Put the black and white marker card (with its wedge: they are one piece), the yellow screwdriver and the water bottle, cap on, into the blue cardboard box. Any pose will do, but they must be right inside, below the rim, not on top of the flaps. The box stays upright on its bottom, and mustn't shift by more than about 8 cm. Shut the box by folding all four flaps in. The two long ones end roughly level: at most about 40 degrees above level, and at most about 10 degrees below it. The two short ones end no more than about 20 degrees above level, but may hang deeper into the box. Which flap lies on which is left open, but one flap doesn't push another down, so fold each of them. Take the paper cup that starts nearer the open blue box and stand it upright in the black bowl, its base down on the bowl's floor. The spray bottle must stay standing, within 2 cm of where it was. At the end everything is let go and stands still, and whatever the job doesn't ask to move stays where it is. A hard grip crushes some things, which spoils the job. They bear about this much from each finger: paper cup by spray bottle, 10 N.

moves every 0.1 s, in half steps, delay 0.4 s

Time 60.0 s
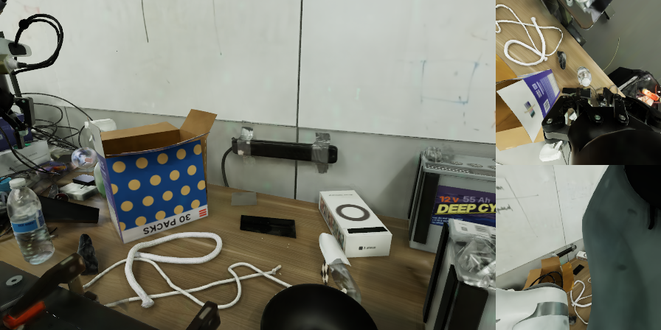C521 R378543392499600498406498466056e434409312

hold
hold
hold
hold
hold
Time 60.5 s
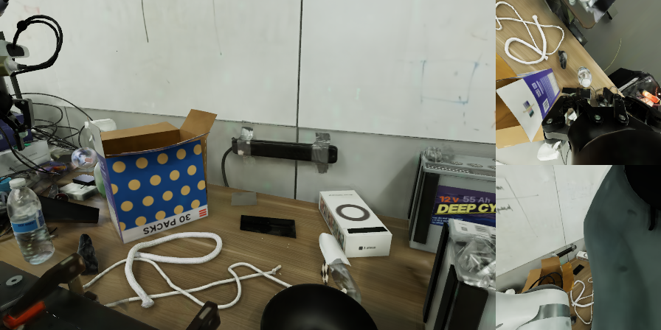C521 R378544391500600499407499463056e433409312

hold
hold
hold
hold
hold
hold
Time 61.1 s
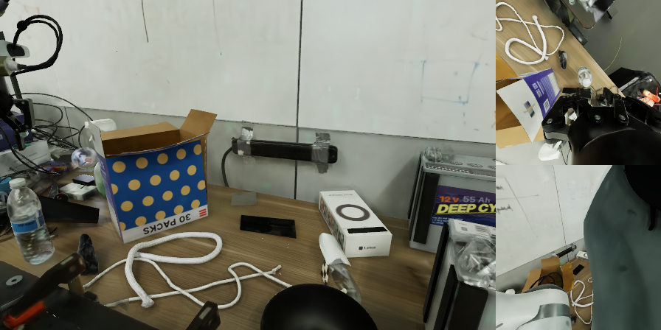C521 R378544391500600499407500464056e433409312

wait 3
R503516499
R504530502
R505552504
R501568507
R496574509
R491562509
R489554508
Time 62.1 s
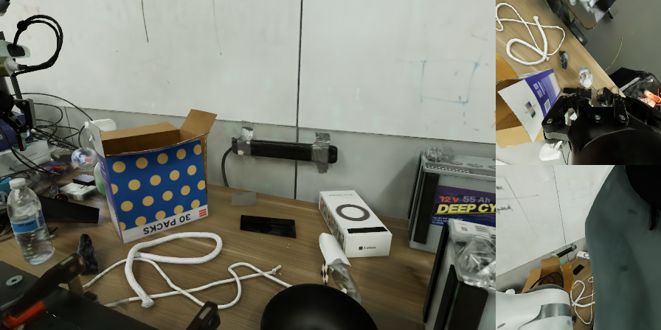C521 R379545391501600500407501464056e433410313

R489546510
R489542510
R490538511
R490536513
R490530513
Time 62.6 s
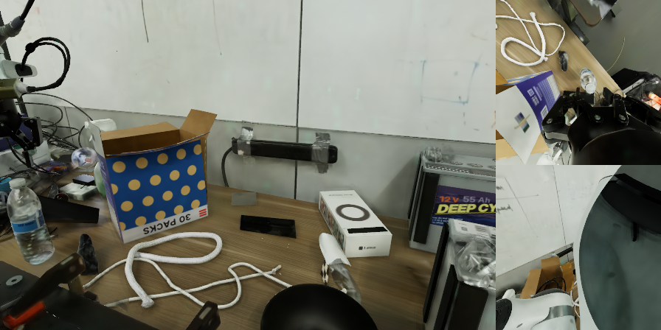C521 R380554391501600500407501464056e432413317

R488530512
R488530512
R488532512
R489528515
R489522515
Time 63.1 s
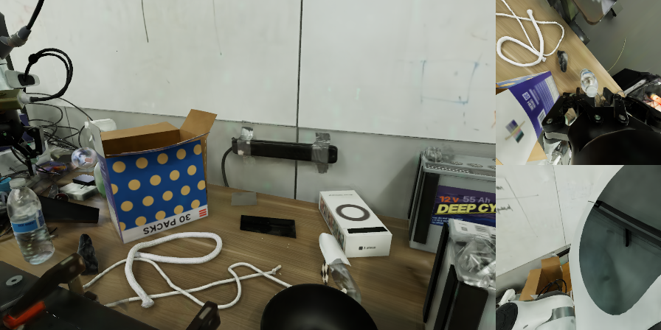C521 R380558390501600500407501464056e432414320

R489518515499500502460
R489514515499500502460
R489514515499500502460
R489514515499500502460
R490514511499500502467
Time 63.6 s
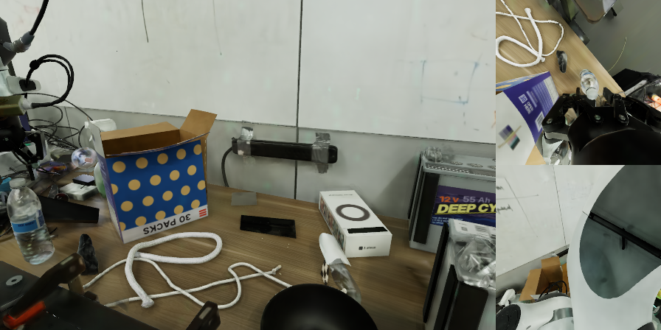C521 R380561390501600500407501464056e431416321

R492512507499500502473
R495512502500500500473
R498512499498500499473
R500512496
R500512496
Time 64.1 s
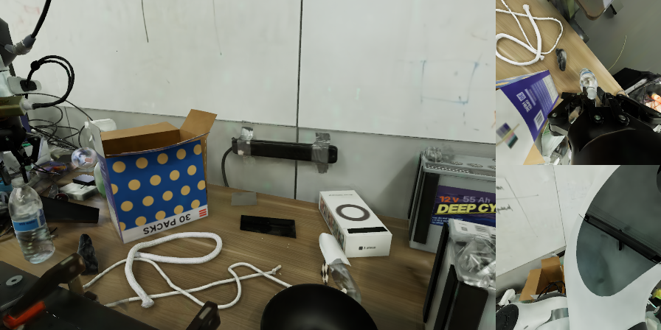C521 R379561392500600500407500464028e431416322

R503512495
R503512495
R503512495
R503512495
R503512495
R503512495
R503512495
R503512493
R503512493
R503512493
R503512493
R503512493
R503512493
R503512493
R503512493
R503496495
R503478495
R504448495
R507418494
R531384481498498499490
R556360465
R584348449498492499490
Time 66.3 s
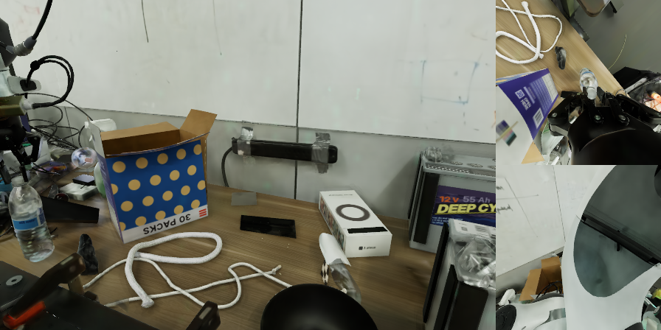C521 R378561393500600501407500464028e431416322

R577382448498494499490
R585386436498492499490
R588386431496492498490
R596374428496490498490
R577396439498492499490
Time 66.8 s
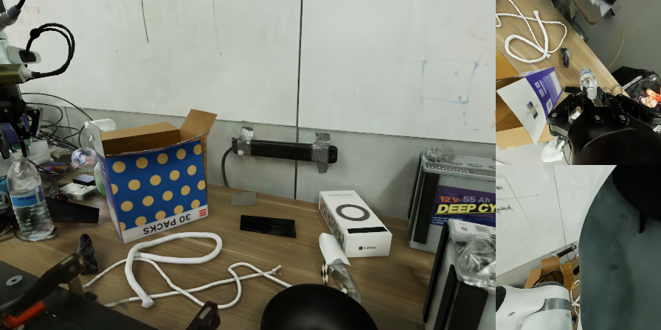C521 R383545394499600501407500464028e434410313

R580390443500492500490
R585388445498492499490
R596376450498490499490
R603364455500490500490
R602358462499488502490
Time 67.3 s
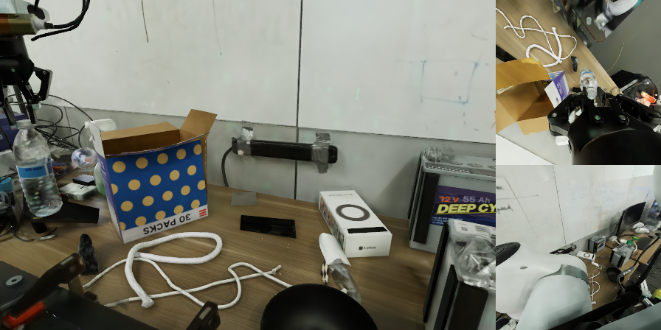C521 R395527389500600501408500461028e439402294

R598358466499488502490
R593358480498486504490
R589362489498486504490
R588368506498484504490
R586374518496482503490
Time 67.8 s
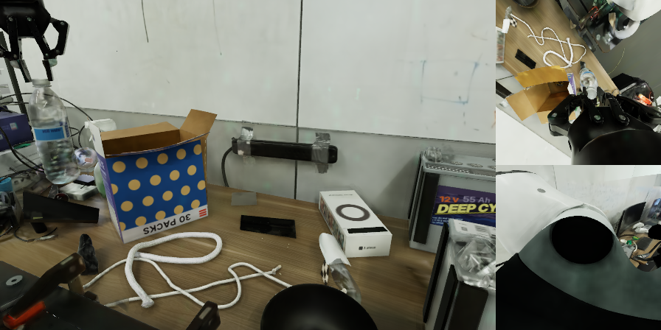C521 R412506386501600501410502457028e443399277

R576402536496482503490
R565428550497482501490
R555452561496482500490
R541482572494482499490
R531502581493482501490
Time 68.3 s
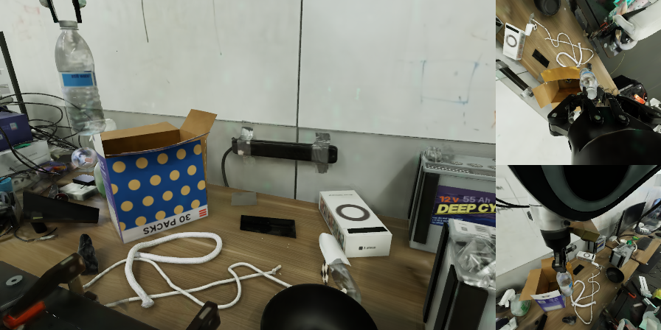C521 R429483389500600502413501451028e445399269

R524514586493482501490
R517510563493486501490
R515510567496486500490
R515510571497486501490
R515512580499486502490
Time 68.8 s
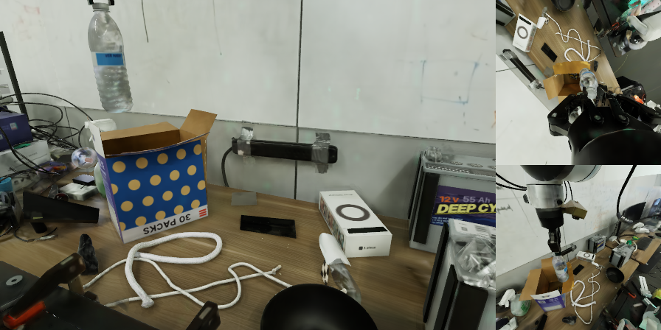C521 R438477402500600503417502445028e446399279

R512506563499490502490
R514510569499490502490
R513510575502490501490
R513512586502490501490
R510506569501490503490
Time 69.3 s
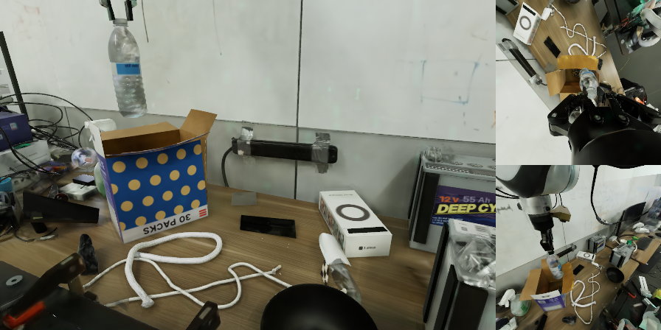C521 R441482415500600500420500440028e446402295

R510510573501490503490
R512510578501490503490
R514512588501492503490
R510506569501492503490
R511506567499492502490
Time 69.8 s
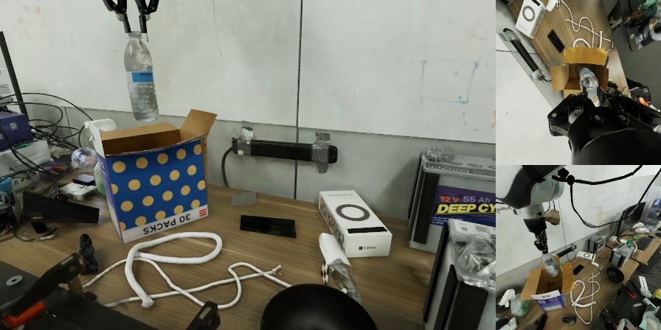C521 R443488428501600500421501438028e447406308

R509502562499492502490
R509498557498492504490
R507496550498492504490
R507494541498494504490
R508490530498494504490
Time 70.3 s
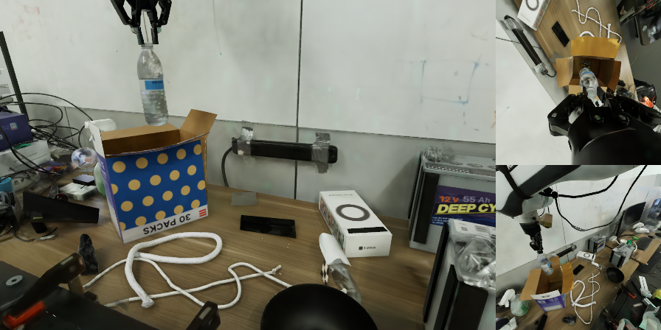C521 R445493441501600501422502437028e447413320

R505486522496494503490
R505484518496494503490
R504482515496494503490
R504482515498492504490
R505484513498492504490
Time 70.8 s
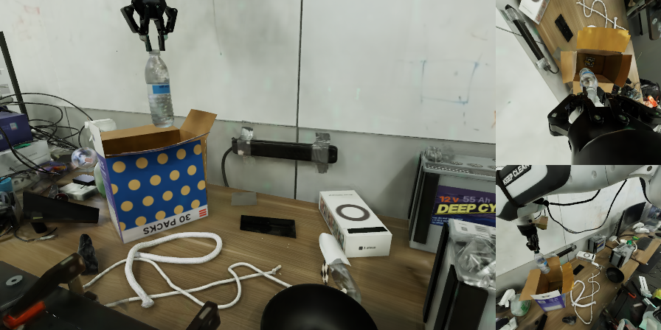C521 R446497450501600502423502437028e448420329

R504484511498494504490
R505482504498494504490
R504480500498494504490
R503476495498494504490
R503476493496494503490
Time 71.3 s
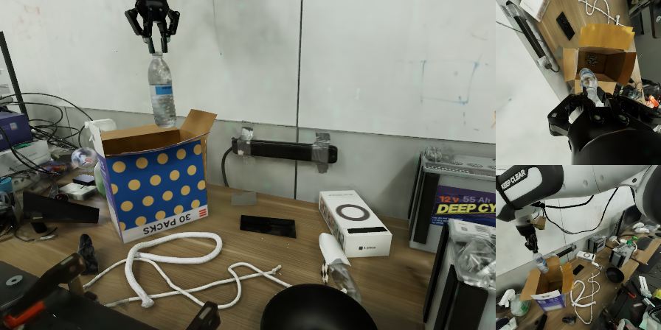C521 R446498454501600501423502436028e448423333

R502476490496494503490
R501478494
R500486496
R495494496
R495500497
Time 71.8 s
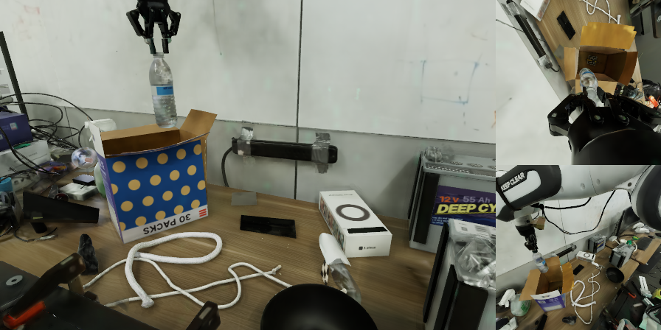C521 R447498455501600501423501436028e448425334

R495502497
R495502497
R496502498
hold
hold
